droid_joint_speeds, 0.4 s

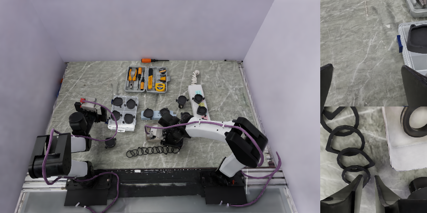R joints 53 90 48 -36 -6 -27, 158 -92 20, 4 24 -97, 99 -17 0, 16. L joints 6 79 9 59 14 7, 344 301 89, 97 -14 -18, -16 -98 -7, 88. Camera -185 -1 953, 52 -2 -85, -2 -100 1

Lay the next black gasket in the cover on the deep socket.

[0.00, 0.02, -0.02, 0.04, 0.00, 0.00, 0.81, 0.00, 0.00, 0.00, 0.00, 0.00, 0.00, 0.00]
